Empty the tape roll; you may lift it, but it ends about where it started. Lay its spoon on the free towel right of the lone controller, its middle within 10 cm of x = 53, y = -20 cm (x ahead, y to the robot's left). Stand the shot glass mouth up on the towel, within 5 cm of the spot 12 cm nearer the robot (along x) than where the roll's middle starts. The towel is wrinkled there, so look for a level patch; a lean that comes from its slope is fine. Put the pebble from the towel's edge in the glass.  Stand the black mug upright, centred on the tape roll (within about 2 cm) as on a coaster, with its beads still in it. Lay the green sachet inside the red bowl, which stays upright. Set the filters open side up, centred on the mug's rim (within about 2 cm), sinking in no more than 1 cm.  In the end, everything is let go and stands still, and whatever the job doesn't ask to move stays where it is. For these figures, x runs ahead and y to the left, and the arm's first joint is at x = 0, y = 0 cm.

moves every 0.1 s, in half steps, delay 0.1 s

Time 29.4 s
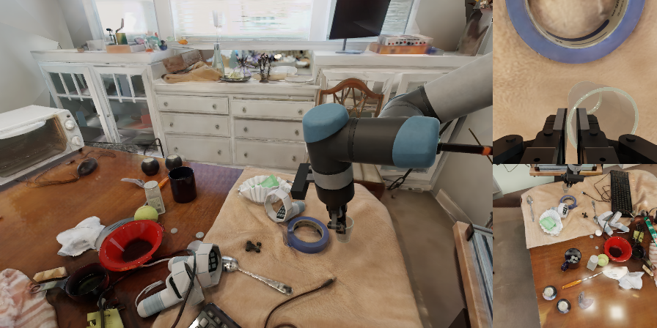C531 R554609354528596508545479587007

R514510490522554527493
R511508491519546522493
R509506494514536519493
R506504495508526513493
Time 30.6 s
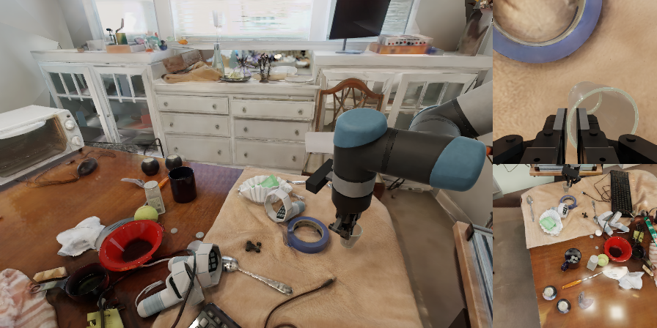C531 R557610352518598513571478567007

R500506500
R500508500
R500508500
R500508500
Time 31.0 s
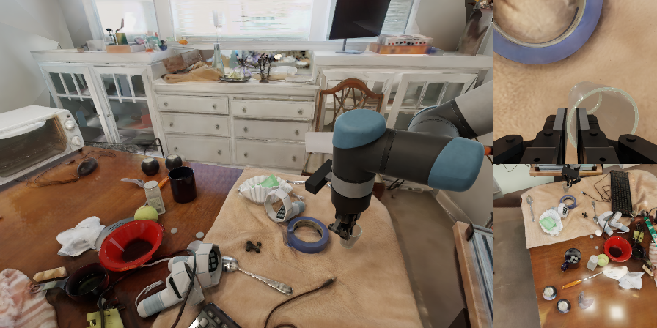C531 R556611352518598513571478567007

R500508500
R501508498
R501508498
R501508498
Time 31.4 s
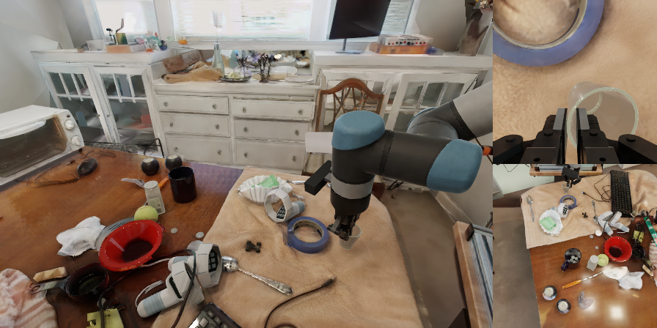C531 R556612352518598513571478567007

R501510498
R501510498
R501510498
R502510497
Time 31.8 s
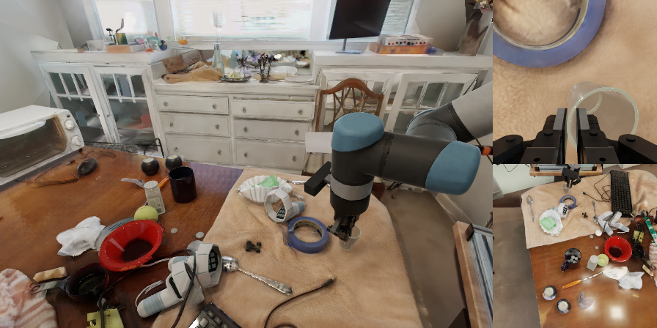C531 R556612352518598513571478567007

R502510497
R502508497
R502508497
R501508498
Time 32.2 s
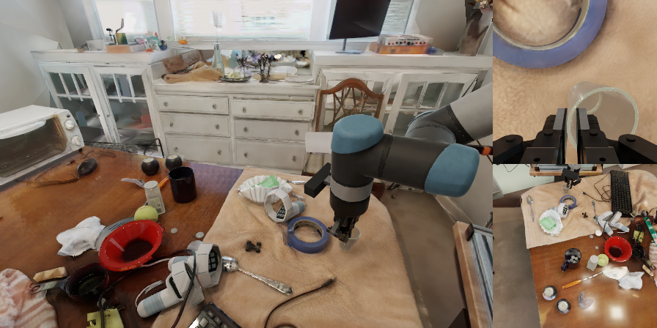C531 R556613352518598513571478567007

R501510498
R501508498
R501508498
R502506497
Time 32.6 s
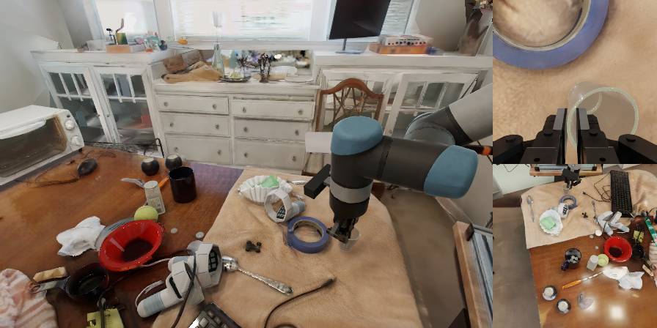C531 R556614352518598513571478567007

R502506497
R502506497
R502506497
R501506498
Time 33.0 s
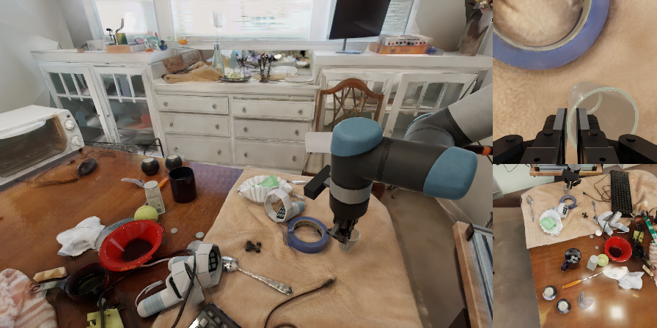C531 R556615352518598513571478567007

R501506498
R500500500
hold
hold
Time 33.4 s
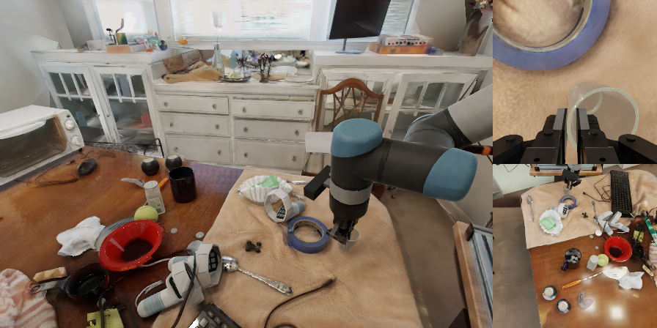C531 R556615352518598513571478567007

hold
R501498498500500500514
R501498498500500500513
R501498498500500500513
R500498500500500500513
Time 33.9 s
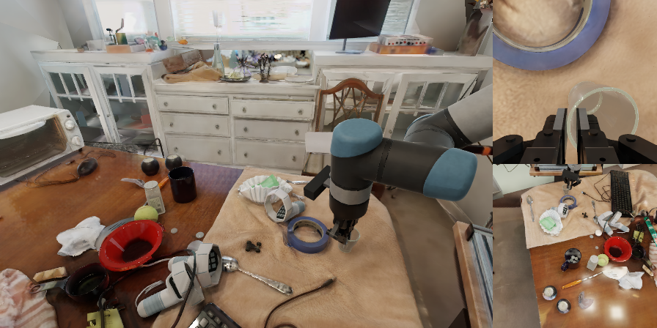C531 R556615352518598513571478567010

R500498500500500500510
hold
hold
hold
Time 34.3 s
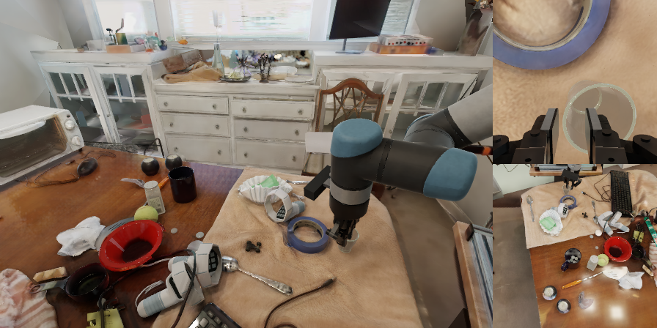C531 R556615352518598513571478567020

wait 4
R498490499
R497480498
R492460494
R488442492
R487434491500500500508
R487430491500500500508
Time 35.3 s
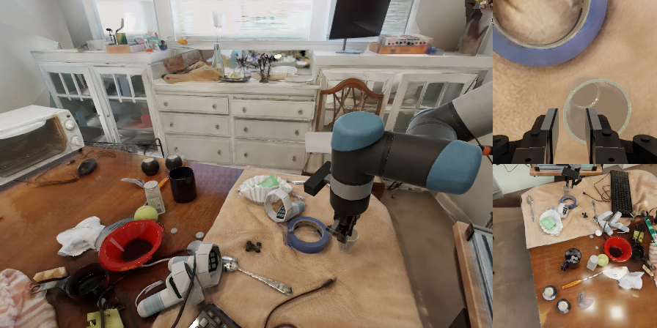C531 R556611352518598513571478567020

R488440492500500500508
R490450493500500500508
R493466495
R495478497
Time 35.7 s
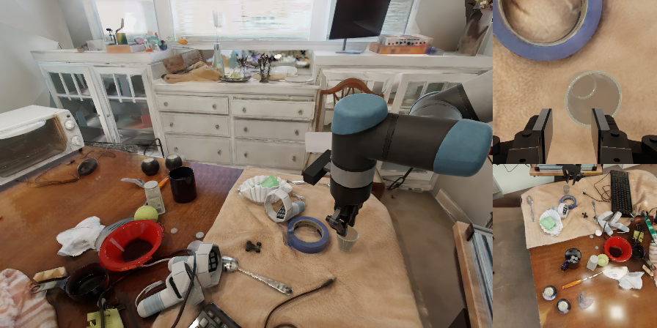C531 R554603351518598513571478567028

R497488498
R498494499
hold
hold
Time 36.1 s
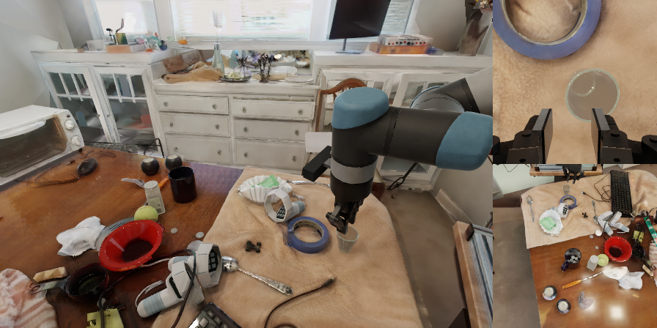C531 R554601350518597513571478567028

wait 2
R491500503
R462496513499496502500
R420494528495490504500
R369494544492482504500
R318498557488474507500
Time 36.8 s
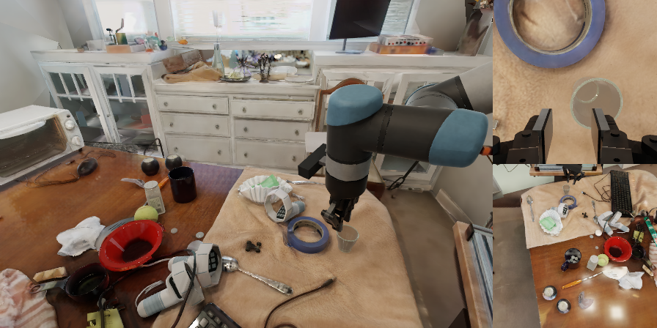C531 R550600352517598513570479568028

R272508568487468508500
R236524572486462510500
R288526556489470509500
R274542551487468508500
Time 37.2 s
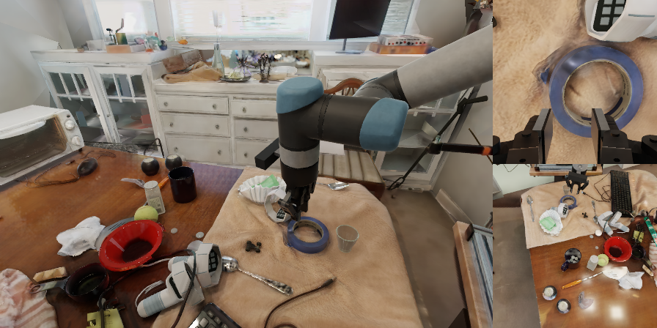C531 R521600361511599510561486578028

R264558547486466510500
R246576542486462510500
R300568531489470509500
R302580525489470509500
